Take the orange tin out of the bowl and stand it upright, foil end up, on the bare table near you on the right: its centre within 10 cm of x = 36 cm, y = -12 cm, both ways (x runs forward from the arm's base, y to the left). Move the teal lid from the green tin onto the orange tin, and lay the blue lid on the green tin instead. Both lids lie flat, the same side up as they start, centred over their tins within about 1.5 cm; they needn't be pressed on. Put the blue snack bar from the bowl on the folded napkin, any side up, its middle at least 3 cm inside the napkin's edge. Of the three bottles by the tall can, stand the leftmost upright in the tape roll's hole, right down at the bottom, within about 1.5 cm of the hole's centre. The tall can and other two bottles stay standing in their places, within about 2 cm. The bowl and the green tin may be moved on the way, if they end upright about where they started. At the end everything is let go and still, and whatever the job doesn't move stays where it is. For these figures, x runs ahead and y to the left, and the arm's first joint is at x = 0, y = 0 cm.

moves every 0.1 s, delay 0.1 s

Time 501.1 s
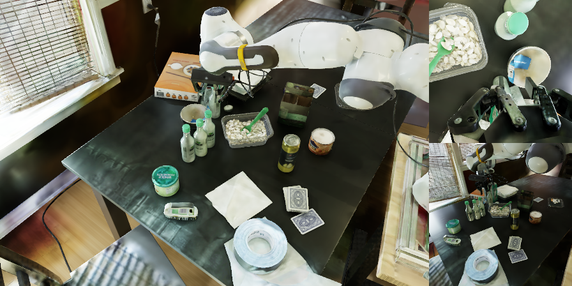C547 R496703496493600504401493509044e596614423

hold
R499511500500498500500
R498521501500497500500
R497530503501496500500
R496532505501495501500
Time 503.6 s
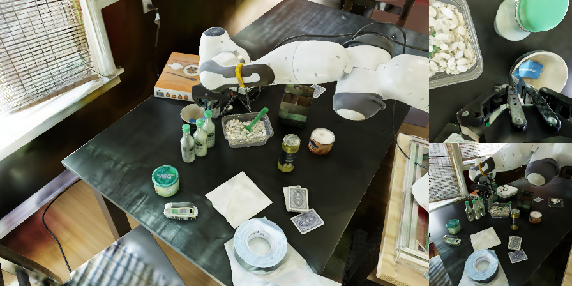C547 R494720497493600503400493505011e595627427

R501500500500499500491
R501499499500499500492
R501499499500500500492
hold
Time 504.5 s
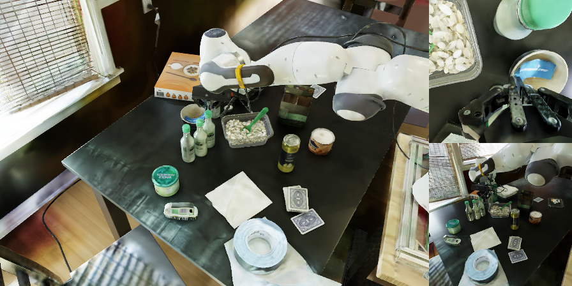C547 R494721497492600504400492504008e595627427

R501497499
R501497499
R501497500
R501498500
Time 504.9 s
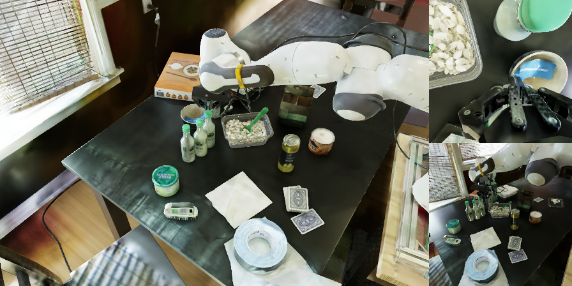C547 R494720497492600504400492504008e595626426

hold
hold
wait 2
R501487500
R501475499
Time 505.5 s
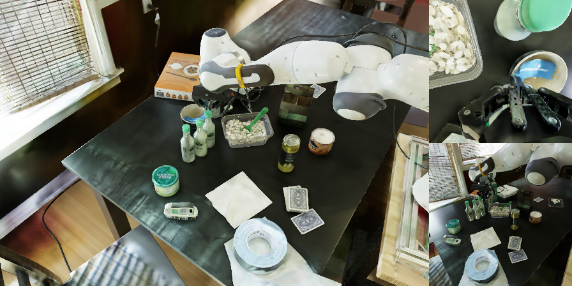C547 R494720497492600504400492504008e595625426

R502460499
R504450498
R510447496
R515447494
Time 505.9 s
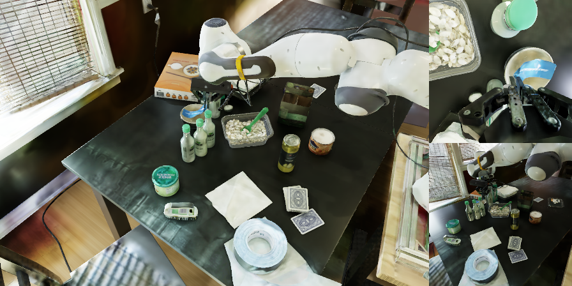C547 R492709497490599504401490504008e595620425

R532453488
R548458481499500497492
R556467478499500497492
R558473477
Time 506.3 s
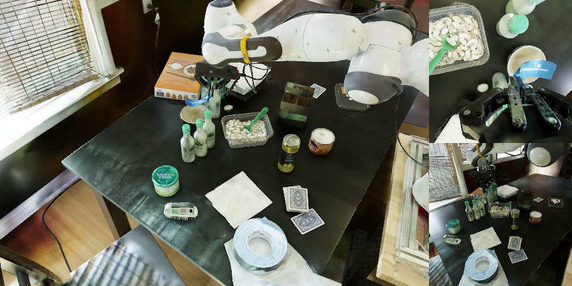C547 R500694494491600503400491504008e598603417

R557478478
R545485483
R544488486501495502492
R544489489501491504492e534451491
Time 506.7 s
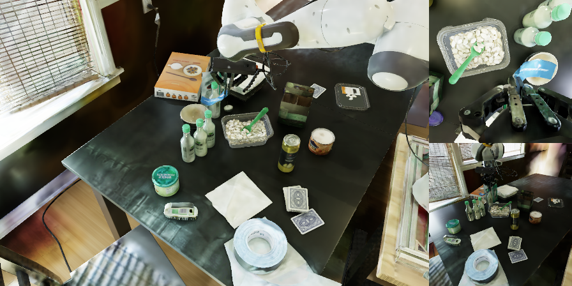C547 R513689489492600501400492504008e603589410

R540489492501491505492e534455496
R534493481500490506492
R526497470499490507492
R520501460500489508492
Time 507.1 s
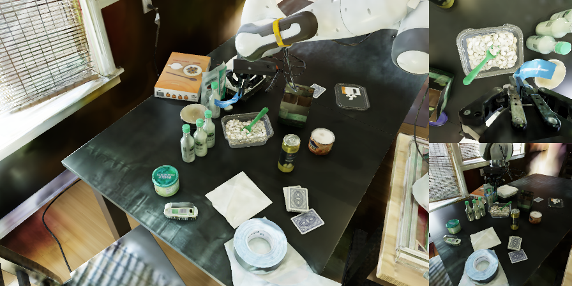C547 R525689486489599499401489496008e610578407

R512500468500492506492
R508501467501493506492
R505502468501494506492
R504504465501494507492
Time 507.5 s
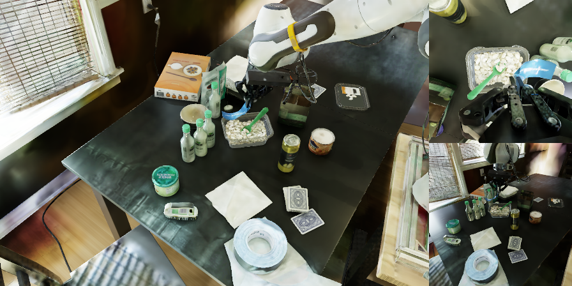C547 R531692472485599496402485486008e617571404

R502502474501496506492
R500502473501496507492
R499503472501495507492
R498505468501495507492
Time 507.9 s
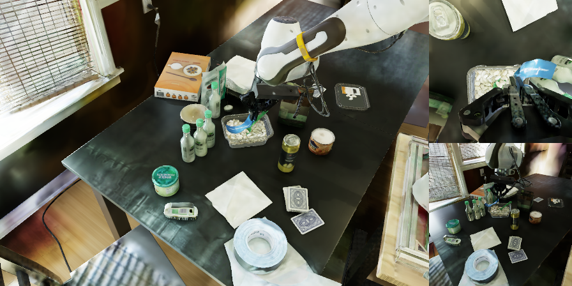C547 R534696462483598494404482481008e621568402

R497502476501496506492
R495503475501496507492
R493505475501495508492
R493507471501494508492
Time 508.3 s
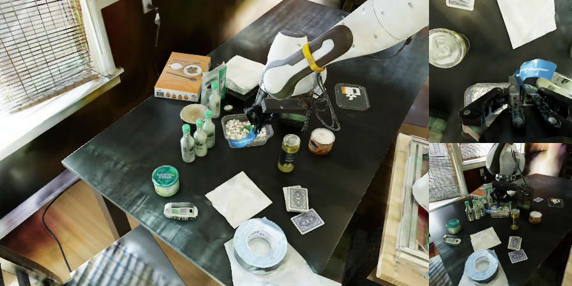C547 R536701450480597491406478475008e623566400

R492505479501495507492
R490507479501495507492
R487509479501494508492
R486513476500493508492
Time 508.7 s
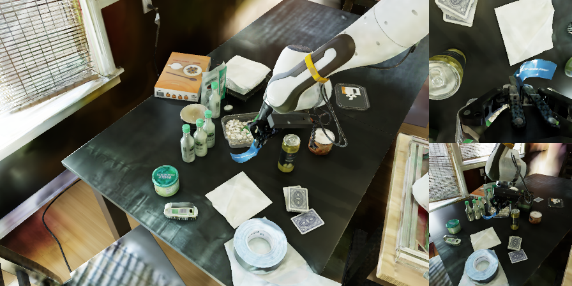C547 R536706437475596487409473468008e623565398

R486510484501495507492
R483514486501495507492
R479519487501494507492
R476526484501493507492
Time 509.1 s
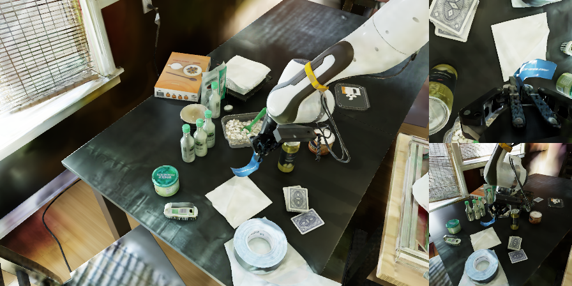C547 R536710426471594483414467462008e622566398

R477524491502495506492
R473527493502495506492e474523510
R471527495501496506492e473525511
R470527496501497506492
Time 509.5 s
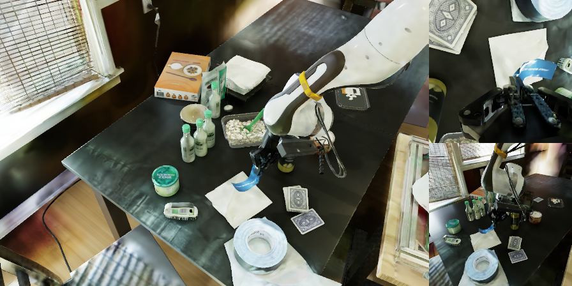C547 R536717419469593480418463456008e619569398

R472522502501498505492
R473521506501500504492
R474519508502501503492
R475518510502502503492
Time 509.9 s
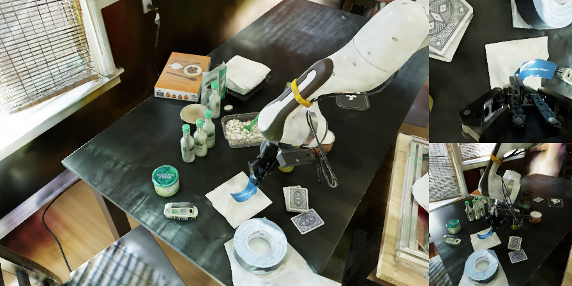C547 R534723414468592477421461452008e614573399

R476515511502502503492
R477514512502502503492
R478513513501503503492
R479513513501503502492
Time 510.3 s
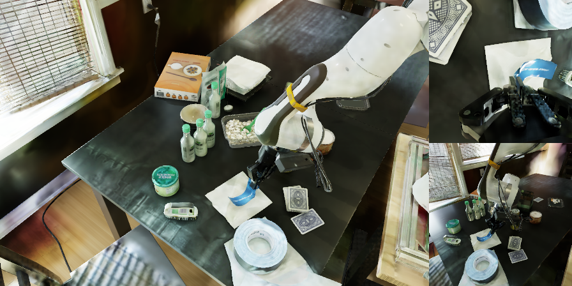C547 R533726413468592477422461452008e612575399

R479513513501503502492
R479514513502503502492
R479512513502503503492
R479509513502503503492
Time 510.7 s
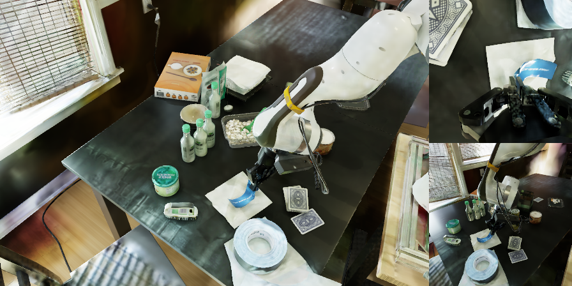C547 R533729413468592477422461452008e610577399

R480507513501503503492
R480505513501503502492
R480504514501503502492
R480504513501503502528
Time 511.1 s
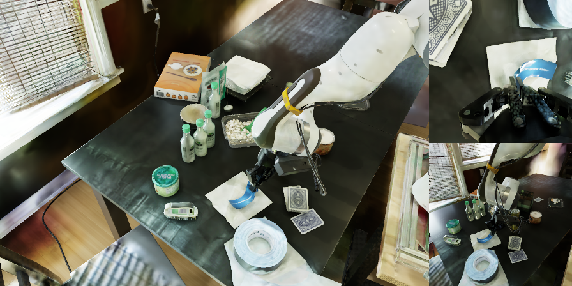C547 R532730414467592477422460452008e609578400

R482504512501502502528
R486503508501502501527
R491502504501501501518
R496501500501500500510
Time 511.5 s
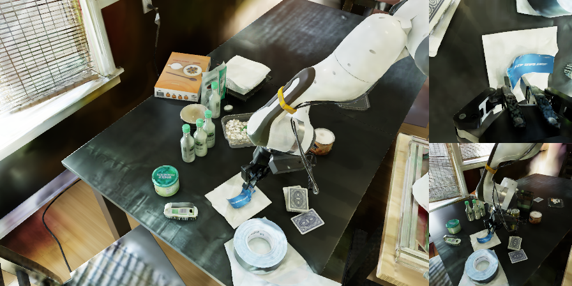C547 R528731417465591479422459453030e608580401

R499499498
R501498498
R502498499
R503498500
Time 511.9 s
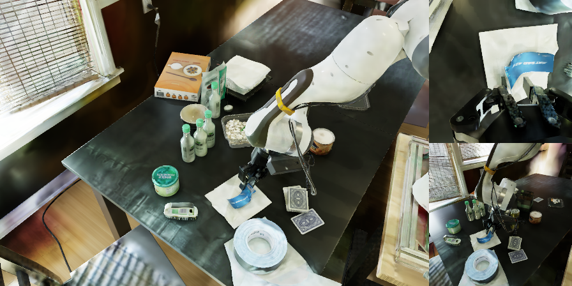C547 R527731417465591479422459453036e607581401

R503498499
R503498499
R503498499
R503498499
R503498499
R503498499
R503498499
R502498500
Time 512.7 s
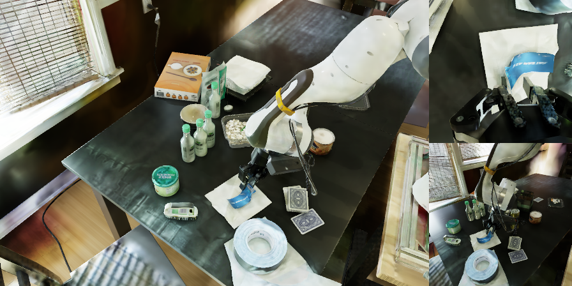C547 R527731416465592479421460453036e607581401

R501497500
R501497501
R501497501
R500499500
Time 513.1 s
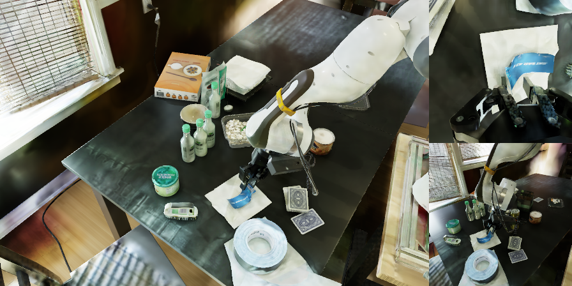C547 R528731417466592480421460453036e607581401

hold
hold
hold
R500487500
R499473500
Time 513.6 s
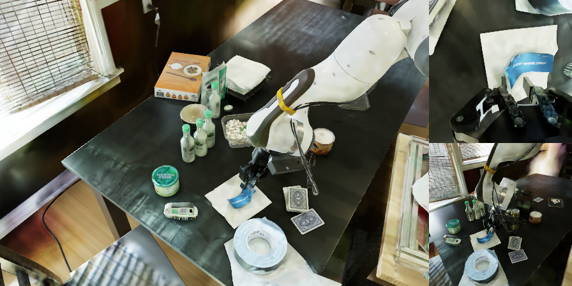C547 R528730417466592480421460453036e608580401

R494458504500498500500
R489447506501495499500
R478446514504489497505
R469449520506484495505
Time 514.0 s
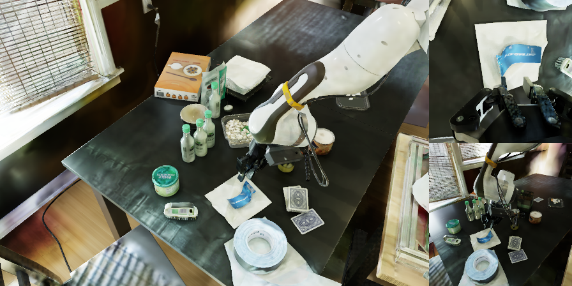C547 R523718420468593482424463447038e613575399

R462455527507481494505
R454461532508480494500
R453470533508481494500
R454478531508483494500
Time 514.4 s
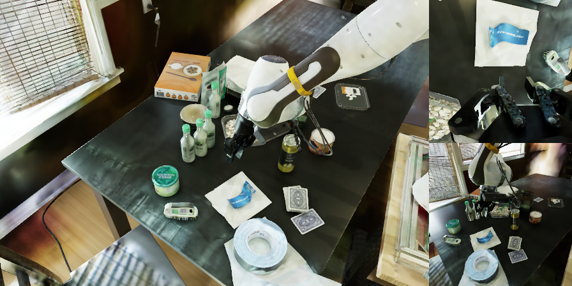C547 R515704427475596484433471432043e616572398

R456486529508485494500
R455492528508484494500
R454494528508484494500
R456496527508484494500
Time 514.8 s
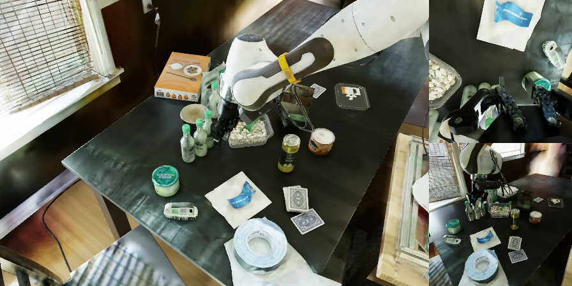C547 R503694436482598490444481419043e612576399

R455496529508484494506
R455497531507483494506
R456497532507483494500
R463501527505486496500
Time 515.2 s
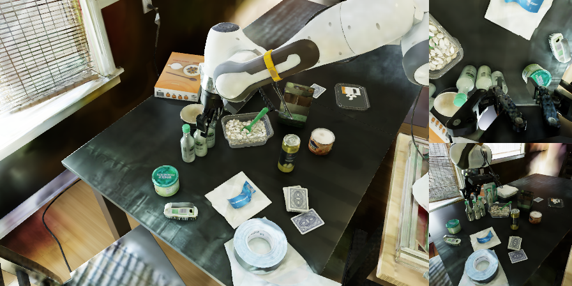C547 R494689441487599495453489412049e606582400

R467504524504488496500
R470506520503489496500
R473506518503489496500
R475506516503490497500
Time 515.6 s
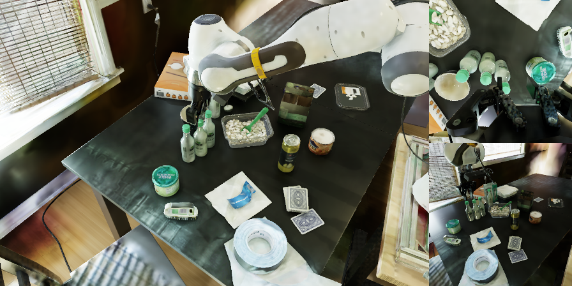C547 R487686447490600499461495408049e601590404

R478507514502491497500
R482507512501492497500
R484508511501492498500
R485508511500492498500
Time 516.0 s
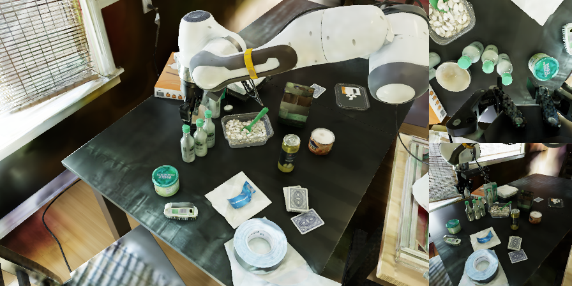C547 R482685450492600502465499406049e598597406

R487508510500493498500
R487508510500493498500
R490509508500494498500
R492510505499494498500
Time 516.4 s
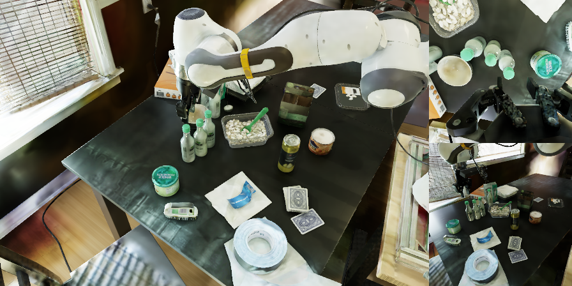C547 R479684453493600503468501405049e596601408

R494511503499495499500
R496511503499495499500
R497511503499495499500
R497510503498496499500
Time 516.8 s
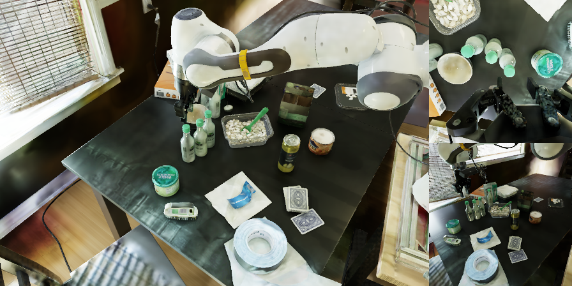C547 R478684453493600503469501405049e595604409

R496508502498496499500
R494503500499497501500
R493498498
R495495496
